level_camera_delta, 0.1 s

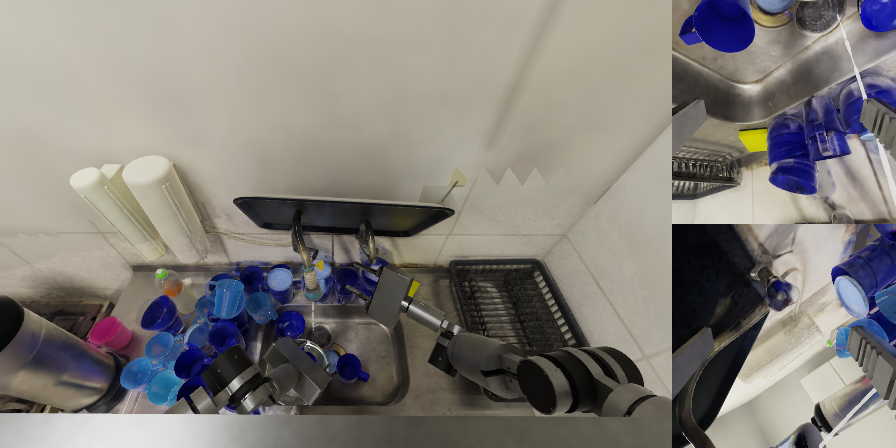R 53 707 426, -81 10 57, -28 80 -53, 67. L -51 812 252, 30 80 51, -77 -12 63, 78. Base. Camera 1083, 0 75 66, 100 0 0

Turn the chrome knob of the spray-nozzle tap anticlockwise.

R491501506500500500499 L500500500500500500501 B500500500
